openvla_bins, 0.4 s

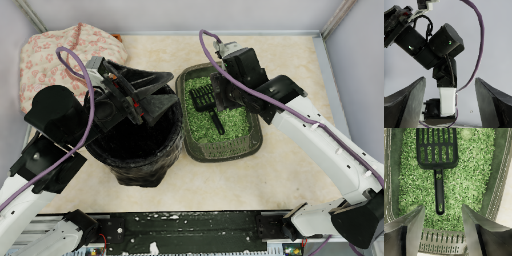R 98 -89 677, -21 -27 94, 95 -30 12, 47. L -48 -79 451, 74 -61 28, -6 -48 -88, 64. Camera 789, 1 -35 -94

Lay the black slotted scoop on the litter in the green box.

129 124 119 134 127 130 142 128 128 128 128 128 128 191
